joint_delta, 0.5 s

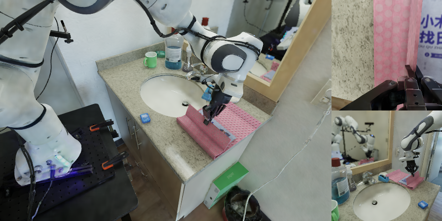R joints -12 35 -5 -97 -4 114 70, 560 -187 69, -33 -1 -95, 94 8 -33, 4. Camera 171 -507 597, 36 62 -70, 86 -50 0

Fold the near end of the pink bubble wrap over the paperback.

R511553500568499477524496
